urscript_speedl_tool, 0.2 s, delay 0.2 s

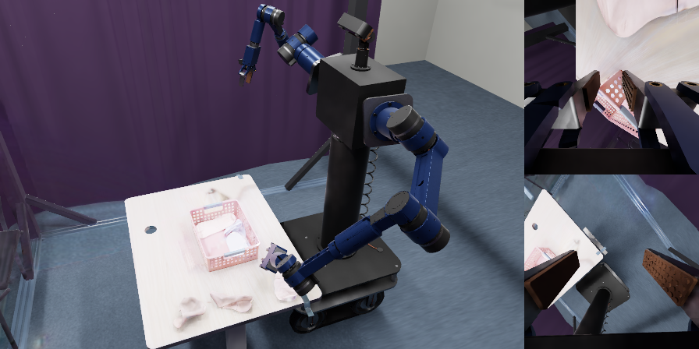R -82 748 1828, -26 96 -8, 35 17 92, 75. L 17 1076 1062, -15 65 74, -46 61 -64, 29. Camera 1159, 0 56 83, 100 0 0

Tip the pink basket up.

speedl(in_tool([0.000, 0.000, 0.000, 0.00, 0.00, 0.00]), a=5) # right
rq_move(0) # right
speedl(in_tool([-0.169, 0.023, 0.004, 0.28, -0.46, -1.18]), a=5) # left
rq_move(151) # left
